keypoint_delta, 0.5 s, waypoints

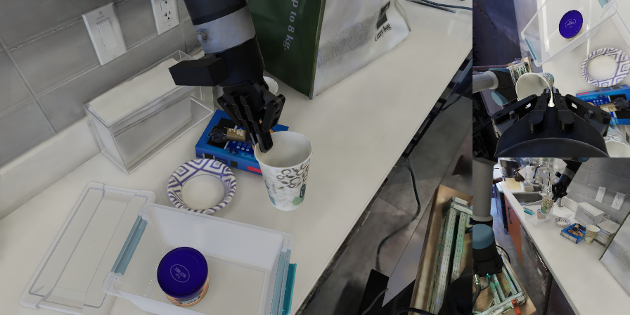R 41 371 348, 32 89 -31, -65 45 62, 7. Camera 607, 0 77 64, 100 0 0

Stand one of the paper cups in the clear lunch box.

R412485370506502510497505513
